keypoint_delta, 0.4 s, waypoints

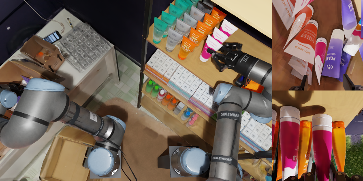R 305 792 428, -69 33 65, -68 2 -73, 25. L -596 1265 408, 34 88 34, -81 9 58, 61. Camera 1463, 1 95 31, 100 -1 0

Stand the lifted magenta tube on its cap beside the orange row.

R500500500484499482518499519 L502504501502499496495500502
